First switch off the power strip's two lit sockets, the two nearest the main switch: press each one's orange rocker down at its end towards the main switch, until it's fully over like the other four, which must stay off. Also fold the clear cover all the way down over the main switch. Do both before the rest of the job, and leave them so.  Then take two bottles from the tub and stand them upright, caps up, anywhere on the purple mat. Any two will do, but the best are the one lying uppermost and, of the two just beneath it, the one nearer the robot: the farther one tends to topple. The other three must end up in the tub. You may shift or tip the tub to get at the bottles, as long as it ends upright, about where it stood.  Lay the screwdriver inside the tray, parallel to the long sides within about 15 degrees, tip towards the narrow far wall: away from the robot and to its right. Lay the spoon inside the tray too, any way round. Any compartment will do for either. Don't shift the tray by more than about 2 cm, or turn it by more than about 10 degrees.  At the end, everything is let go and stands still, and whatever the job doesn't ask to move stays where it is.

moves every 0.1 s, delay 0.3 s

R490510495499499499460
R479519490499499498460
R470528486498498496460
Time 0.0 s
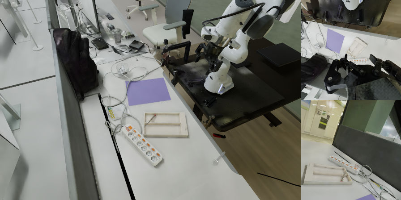C548 R566646434477597511550521416088e664585514

R473526490499498496460
R470528490499498496460
R468528488498497496460
R464530487498496496460
R471524490499496497464
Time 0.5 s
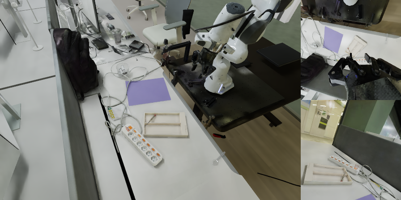C548 R559653430479597509551518416045e658581509

R470525490499496496474
R468524488499496497483
R464526486498496497493
R470520489499497497500
R468522488499496497500
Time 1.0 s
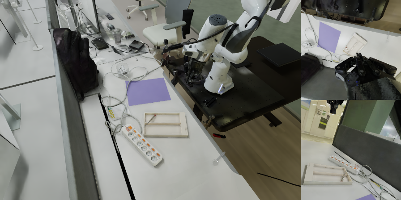C548 R549663425483598505554514417000e647576502

R466524487499496497500
R462527485499496497500
R468522489499496497500
R467524488499496497500
R465525487499496497500
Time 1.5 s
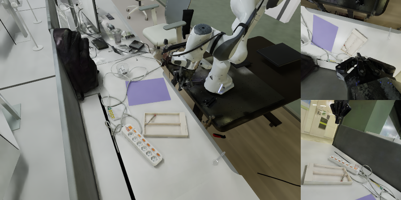C548 R539672420487599502556509418000e635572495

R462527486499496497500
R468522489499496497500
R467524488499496497500
R465525487499496497500
R462528485499495497500
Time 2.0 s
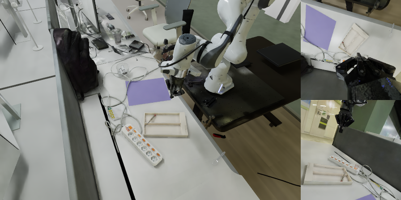C548 R529682416491600500558505419000e620572488

R468523489499496498500
R466525488499496498500
R465526488499496497500
R462529486498496497500
R468523489499496498500
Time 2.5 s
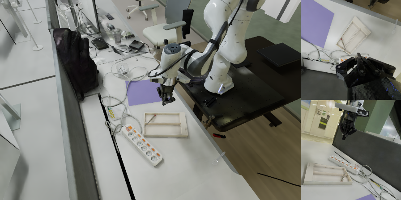C548 R519691411496600497560501420000e605574481

R466526488499496498500
R465527486498496497500
R462529485498495497500
R468524488498496498500
R467526488498496497500
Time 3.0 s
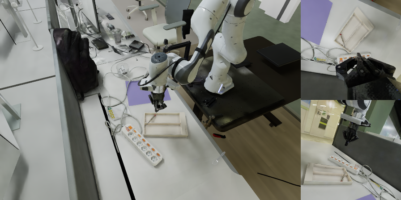C548 R509700406500600495562497422000e592580476

R466527486498496497500
R463529485498496497500
R470524488499497497500
R470527489499497497500
R470529489499496496500
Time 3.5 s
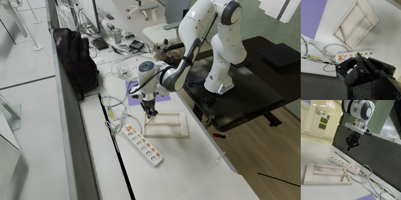C548 R498710401503600493565492424000e579588471

R470530489499496496500
R475525492499496496500
R481525495500497496500
R487523498500497497500
R492521499501497498500
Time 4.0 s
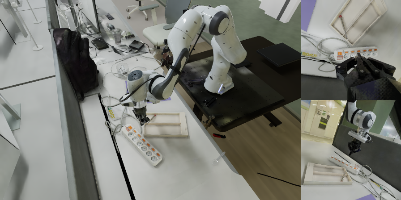C548 R488720396506599490566489426000e569598467

R494518500501497498500
R495515501
R495512502
R496510502
R496510502
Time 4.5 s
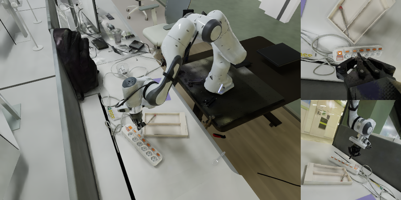C548 R485728395508599489566487426000e563605465

R496510502
R496510503
R497507503
R497505503
R497503503
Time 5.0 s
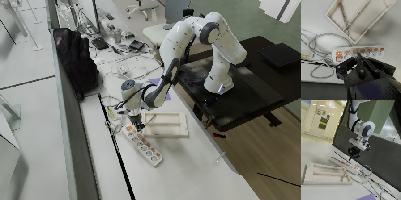C548 R484731394509599489566486426000e561607465

R497502503
R497501503
R498501504
R498501503
R499501503
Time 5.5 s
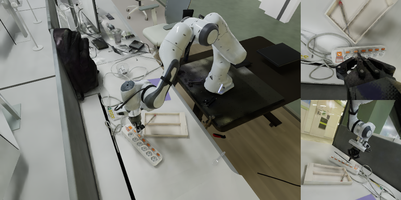C548 R484732394509599489566486427000e561608464

hold
hold
hold
hold
R501510499
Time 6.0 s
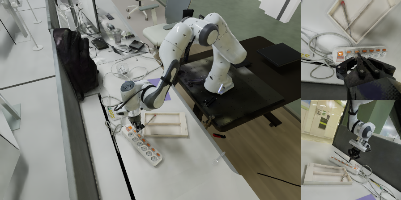C548 R483732395509599490568487428000e561609464

R501518498
R501523497500499499500
R499523496
R497521496
R496516496
R496511497
R496508497
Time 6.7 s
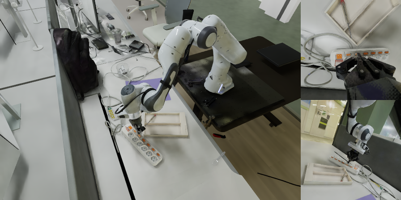C548 R485739395511599492568487428000e559612463

R496508497
R497509497
R497511497
R498512498
R498512498
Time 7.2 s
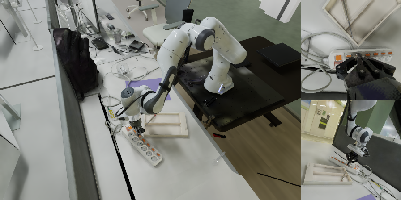C548 R484742395511599492568487428000e558614462

R499512498
R499512498
R499512498
R499512498
R499512498
R499512498
R499512498
R499499499
R500486500
R492482507
R485479515
R481484522
R483490525
R488495520
R496503512
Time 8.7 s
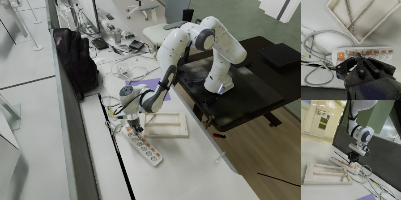C548 R479739396508599491569488428000e558614463

R501508505
R503511501
R503509499
R501508499
R500508498
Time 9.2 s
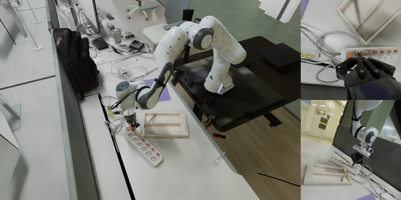C548 R476740402509599492569488428000e557614465

R499508498
R500510498
R500511498
R500511499
R500511499
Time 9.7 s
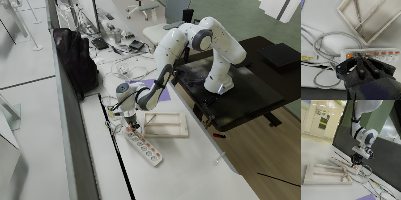C548 R476742402509599492569487428000e556616465

R501511499
R501511499
R501511499
R501511499
R501511499
R501511499
R500495497500501501500
R499479496501501503500
R491473487503501504500
R484469480504501505500
R475477479506502504500
R467489480506503504500
R464504491506504504500
R463516500505504504500
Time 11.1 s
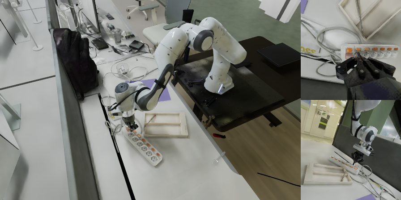C548 R472734397504600494571493430000e556617462

R474519512504504502500
R486515518502504501500
R502505521501503500500
R513496522
R522491524
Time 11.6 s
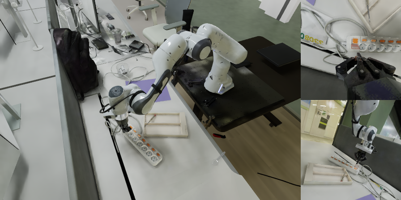C548 R461737397499600500571501429000e555624459

R529486528
R533485529
R534486528
R532488525
R526492518
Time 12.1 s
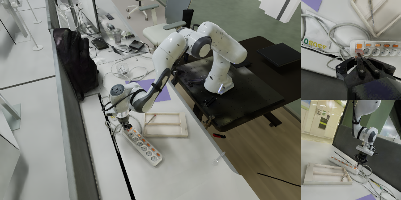C548 R464737404499600501570501428000e556620461

R520495513
R515498508
R511501505
R508503503
R506505502
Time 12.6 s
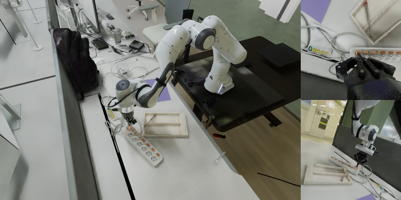C548 R470735409500600502570501428000e559612464

R505506501
R504508501
R503510500
R502509500
R502509500
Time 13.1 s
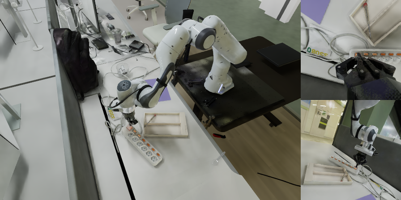C548 R471737409500600502570501428000e559612464

R502509500
R502509500
R502509500
R502509500
R503509500
R503509500
R503509500
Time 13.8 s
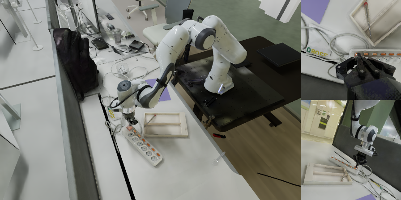C548 R471737409500600501570501428000e559611464

R502485501
R500462502499502500500
R498452517499508502537
R497446532499514502537
R501455546500519502533
R505467553501522501524
R510477550500522501515
R510484547500522502506
R508487545499522503500
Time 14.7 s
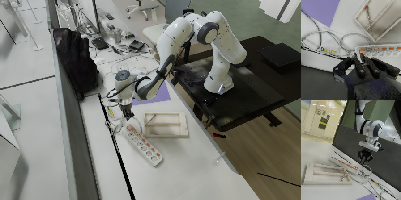C548 R465723419494600502560505420030e562605468

R507489542498521503500
R505490543498522504500
R504491544498522504500
R504492542498521504500
R504492543498522504500
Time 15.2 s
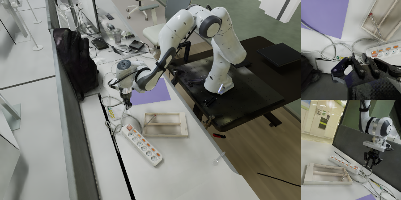C548 R463721437491599506539509409037e565599473

R503492543498522504500
R503492541497521504500
R503493542497522505500
R502493542497522505500
R503493540498521504500
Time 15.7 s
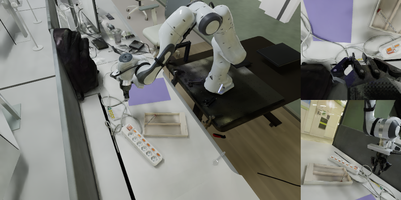C548 R460721455487599510516512402037e566596476

R502493540498521504500
R501493541498522505500
R501493539497521505500
R501494541497522505500
R501494541497522505500
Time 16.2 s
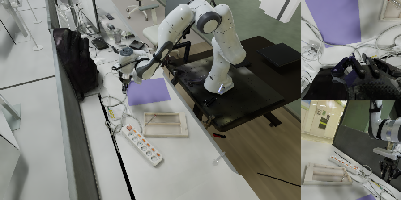C548 R457720472484598514492513401037e567595479

R501494539497521505500
R500495539497521505500
R499496540497522505500
R498497538497521505500
R496499539498521505500
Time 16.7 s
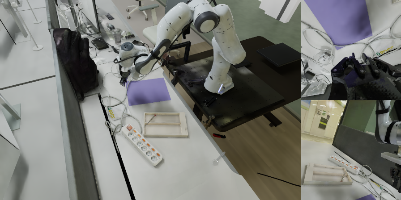C548 R454719490482597518469512406037e566595481

R495501540498522505500
R494502538498521505500
R491502539498521506500
R489501540498522506500
R488501539498521506500
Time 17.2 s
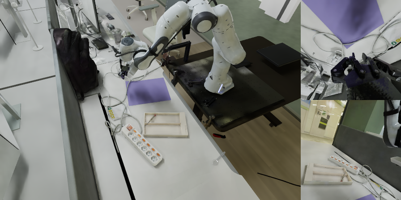C548 R453719507482596523447511416037e565596484

R488501540498521506500
R487502541498522506500
R487502539498521506500
R487503540498520505500
R487504541498520505500
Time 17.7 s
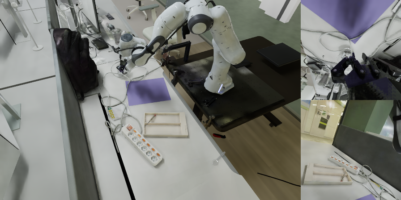C548 R451718524482594528428507431037e562598486

R488505539498519505500
R491505526498514503500
R492506521498510502500
R492507517497508501500
R493507516497507501500
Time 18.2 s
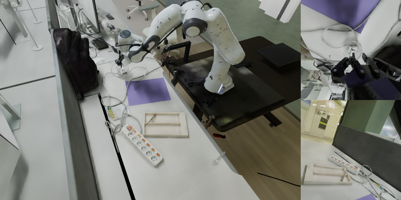C548 R447719540483593533415503447037e558603488

R495507516497506501500
R496507513497505500500
R496506509497505500500
R496505506497504500500
R497505504496504500500
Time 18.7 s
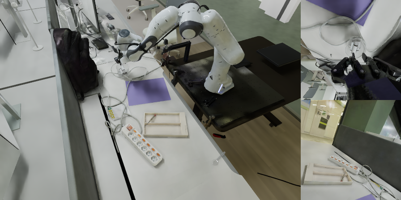C548 R446721548483592534413502451037e555606491

R497505504496504500500
R498505505496504500500
R499504502496503500500
R499503499496503500500
R499503496496502500500
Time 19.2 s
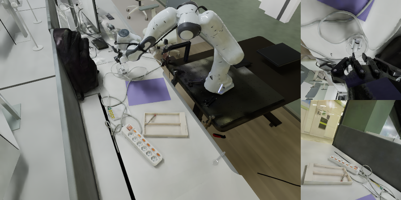C548 R444722552483592535412502453037e553608492

R499502494496502500500
R500502494496502500500
R500502494496502500500
R501502496496502499500
R501501498497501499500
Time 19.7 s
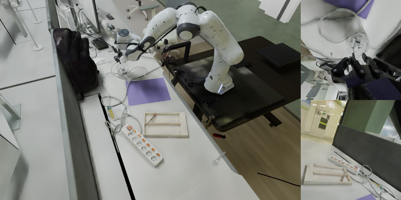C548 R444722552483592535411501454037e553609493

hold
hold
hold
hold
hold
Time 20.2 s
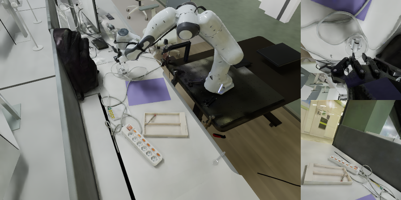C548 R444723552484593532410500455037e553609494

hold
hold
hold
R502503500505506500500
R503507499509511501500
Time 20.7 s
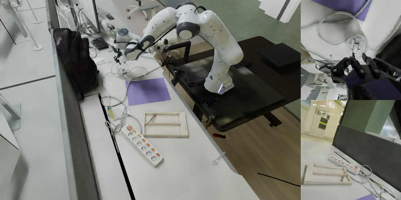C548 R444723552484593532411500455037e552610493

R503515499512514501500
R502524500514514502500
R500529502511510502500
R498528506509506502500
R494522509507503502500
R492515511506502503500
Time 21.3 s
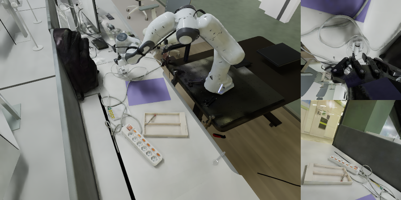C548 R446729549489591540406504466037e551613488

R491510509505501504500
R491507508504501504500
R491507507504501504500
R492508506504501504500
R492509506504501504500
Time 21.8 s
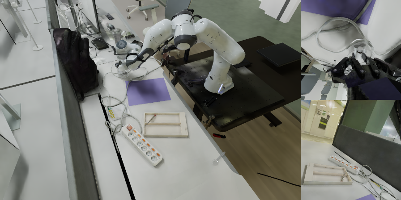C548 R447736550491590543405506468037e548619486

R492510505503501504500
R492507505503501504500
R491504505503501504500
R492503504503501504500
R493503504503501504500
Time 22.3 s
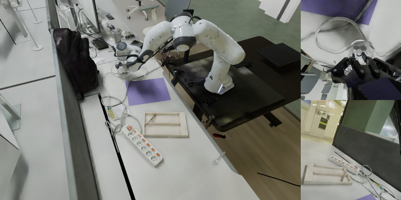C548 R447739550492590543405506468037e547621486

R493503504503501504500
R494503504503501504500
R495503504503500503500
R497502503
R499502502
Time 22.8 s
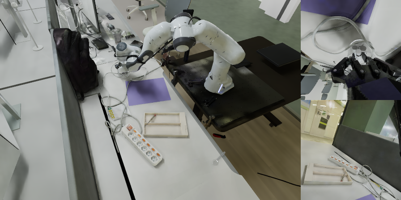C548 R446739550490589544405504469037e547622486

hold
hold
R502501500
R502501500
R502501499500495499500
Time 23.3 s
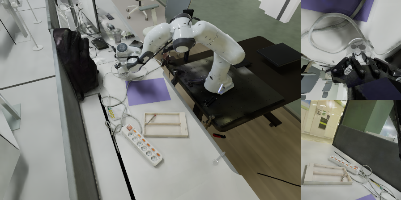C548 R445739551488588546405503469037e547623486

R501501499500489499500
R502501499499484499500
R503501499498481499500
R506500498497486498500
R506496497497491498500
R508495495497495498463
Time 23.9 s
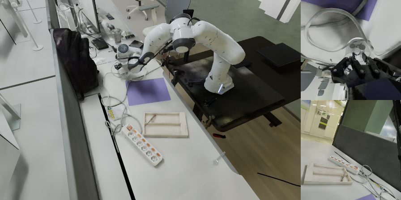C548 R443740552483587546409504459037e547623486

R508495494497496498463
R508496494497496498465
R508499493497497498476
R508499493497497498477
R508499493496497498477
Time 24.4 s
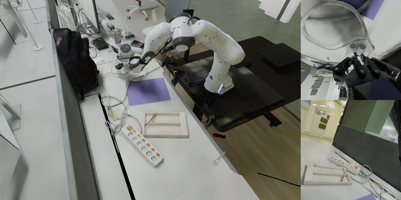C548 R443740553480587546411504454022e547622487

R508499493496497498477
R507499493496498498490
R507499493497498498490
R506499494497499499490
R505499495
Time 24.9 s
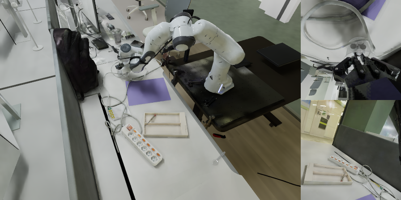C548 R443740553480587545412504452022e547621488

R504488496
R503478498
R504457497
R504437496
R512435493496500496490
